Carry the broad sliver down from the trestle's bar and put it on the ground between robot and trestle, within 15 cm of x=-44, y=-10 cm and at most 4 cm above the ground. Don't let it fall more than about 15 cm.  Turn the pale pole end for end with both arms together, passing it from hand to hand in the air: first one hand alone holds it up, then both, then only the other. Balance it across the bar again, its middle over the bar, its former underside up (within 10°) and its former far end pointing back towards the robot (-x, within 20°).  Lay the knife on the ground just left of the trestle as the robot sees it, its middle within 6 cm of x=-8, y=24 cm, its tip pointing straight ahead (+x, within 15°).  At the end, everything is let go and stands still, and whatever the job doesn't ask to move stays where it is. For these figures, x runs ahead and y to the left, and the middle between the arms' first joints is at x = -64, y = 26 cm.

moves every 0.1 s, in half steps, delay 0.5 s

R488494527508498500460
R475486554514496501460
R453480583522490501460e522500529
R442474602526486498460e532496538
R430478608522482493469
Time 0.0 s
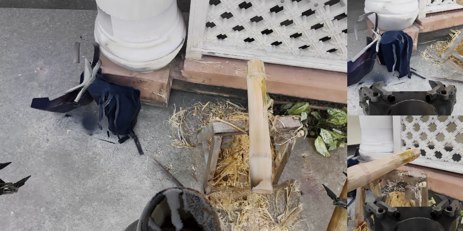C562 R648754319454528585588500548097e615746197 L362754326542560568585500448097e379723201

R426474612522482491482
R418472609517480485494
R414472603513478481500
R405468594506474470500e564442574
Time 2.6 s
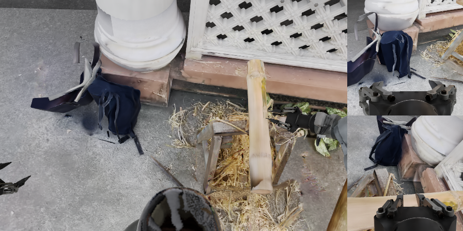C562 R590738374442565550533463587026e643693248 L362754326542560568585500448097e379723201

R469554510473512482500
R483544511479508487500e434436576
R497524512490504493500e454454543
R506510504498500492500
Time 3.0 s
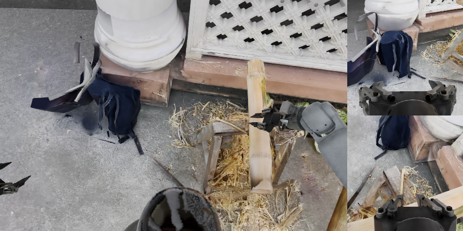C562 R575749374458583536541482590026e637673262 L362754326542560568585500448097e379723201

R504500502
hold
hold
hold
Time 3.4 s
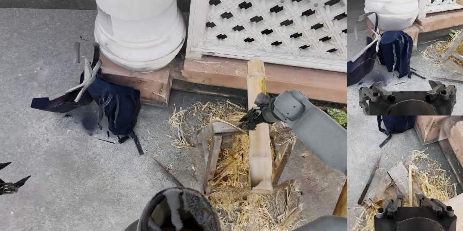C562 R569759375469592523547494588026e626661278 L362754326542560568585500448097e379723201

R488518509
R477536517500502498500
R475540515e462482542
R481532513e458472536
R494530508
R496526506
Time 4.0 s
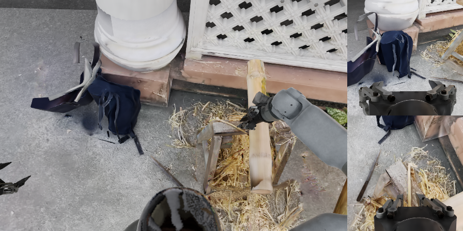C562 R569761376471593523547493588026e624658281 L362754326542560568585500448097e379723201

R496518504e475486519
R494514506e469478518
R502510504498500496490
R502506500498500498490
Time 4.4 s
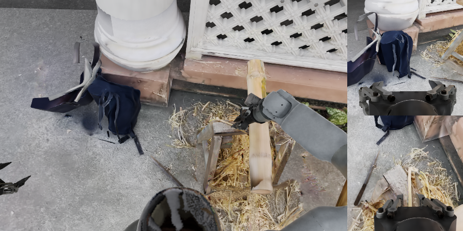C562 R565767378471593523547493588026e618656287 L362754326542560568585500448097e379723201

R502506500500500500476
R500508500500500500481e482486507
R500506498500500500490e480484507
R504504498
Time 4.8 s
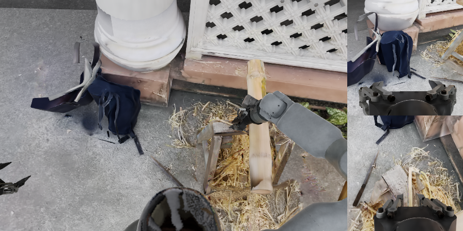C562 R564771379472593522547493588025e614654290 L362754326542560568585500448097e379723201

R502504498
R502504500
R502504500
R502504500
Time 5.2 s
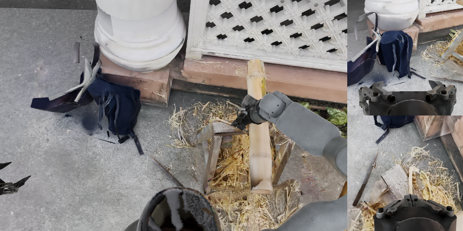C562 R564772379472593522547493588000e612652291 L362754326542560568585500448097e379723201

R502504500
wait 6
R506492496500500500526
R508480494500500500526
R510472491498500500521
R508466494500500500506e487472483
R506476498e485478489
R500490498
